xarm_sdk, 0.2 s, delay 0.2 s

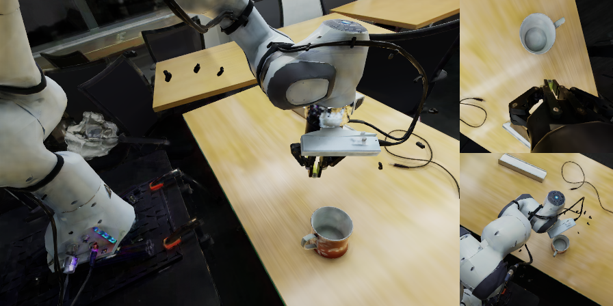R 537 -157 149, -7 3 -100, -86 51 8, 16. Camera 240 -487 628, 20 72 -66, 89 -41 -18
arm.set_servo_cartesian([536.7, -157.1, 149.5, 175.5, -0.4, -120.9])
arm.set_gripper_position(158)

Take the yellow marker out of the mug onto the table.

arm.set_servo_cartesian([544.2, -159.1, 38.9, 180.1, 12.3, -112.6])
arm.set_gripper_position(3)
